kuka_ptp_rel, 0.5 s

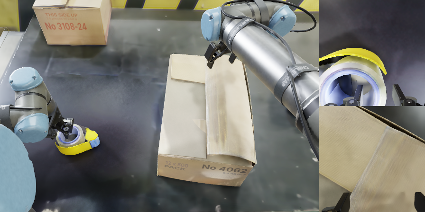R joints -74 -112 -78 -79 96 -6, 654 -247 226, 1 10 -99, 38 -92 -9, 87. L joints -74 -99 -126 -44 89 194, 467 327 45, 0 0 -100, -4 100 0, 44. Camera 3 0 855, 59 -4 -80, -2 -100 3

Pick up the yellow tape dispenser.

L: PTP_REL {A1 -0.01, A2 -0.56, A3 -0.33, A4 0.87, A5 0.00, A6 -0.01}
L: GRIP(44.8)
